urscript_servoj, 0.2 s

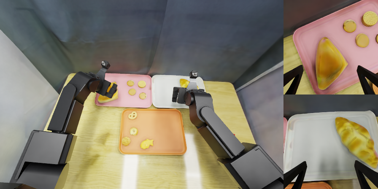R joints -5 19 29 -101 -17 -35 56, 525 -188 92, 62 -2 -78, -7 -100 -3, 87. L joints 12 -13 -8 88 15 -21 -67, 567 188 90, 46 -21 -86, -47 -88 -3, 99. Torso joints 34. Base. Camera 215 25 615, 50 -2 -86, 0 -100 2
servoj([-0.0798, 0.3243, 0.5117, -1.7564, -0.3003, -0.6142, 0.9828]) # right
rq_move(32) # right
servoj([0.2007, -0.2322, -0.1329, 1.5368, 0.2702, -0.3700, -1.1662]) # left
rq_move(3) # left
set_torso([0.034])
set_base([0.000, 0.000, 0.0000])

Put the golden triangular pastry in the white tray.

servoj([-0.0339, 0.3795, 0.4264, -1.7887, -0.3177, -0.6687, 1.0110]) # right
rq_move(15) # right
servoj([0.2016, -0.2322, -0.1377, 1.5334, 0.2669, -0.3696, -1.1655]) # left
set_base([0.000, 0.000, -0.0006])
